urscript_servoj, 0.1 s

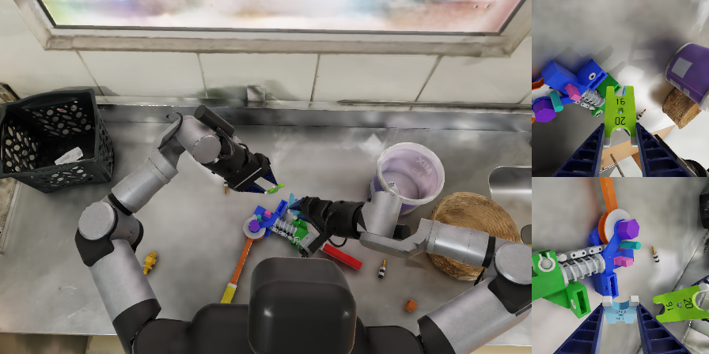R joints -82 -82 78 -130 100 -32 17, 367 -54 123, 25 62 -74, 41 63 66, 36. L joints -79 53 -49 -82 110 77 20, 421 18 172, -2 -59 -81, 42 -74 53, 36. Camera 7 32 1181, 40 0 -92, 3 -100 1
servoj([-1.4312, -1.4232, 1.3606, -2.2718, 1.7531, -0.5658, 0.2888]) # right
rq_move(167) # right
servoj([-1.3875, 0.9270, -0.8623, -1.4352, 1.9276, 1.3477, 0.3513]) # left
rq_move(167) # left

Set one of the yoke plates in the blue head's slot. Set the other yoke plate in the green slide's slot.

servoj([-1.4050, -1.3917, 1.3271, -2.2553, 1.7540, -0.5237, 0.5469]) # right
rq_move(255) # right
servoj([-1.4371, 0.9194, -0.9133, -1.4035, 1.9596, 1.4191, 0.1039]) # left
rq_move(255) # left
